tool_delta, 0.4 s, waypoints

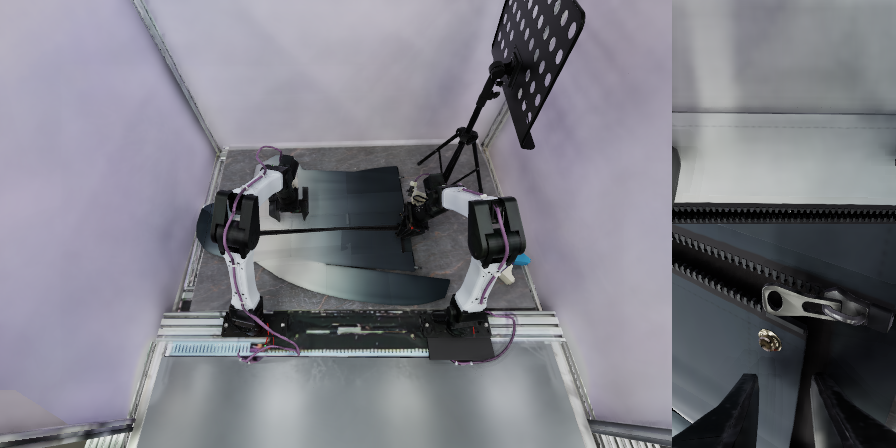R 200 916 479, -54 84 8, 84 54 3, 22. L -195 912 555, -2 99 17, 100 1 5, 87. Camera 944, -3 87 50, 100 3 0

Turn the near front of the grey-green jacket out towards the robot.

R500500506499499500501 L496501505499498501500
